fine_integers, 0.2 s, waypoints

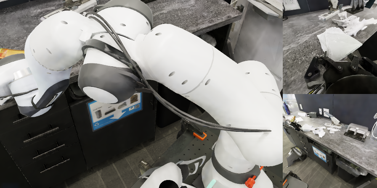R 729 171 30, 47 -63 -62, -79 -61 2, 86. Camera -95 453 812, 46 -47 -75, -71 -70 0
72932,17120,2981,22666,-11010,10818,8593

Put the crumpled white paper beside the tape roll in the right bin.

74014,17336,2739,22521,-10990,11140,4443
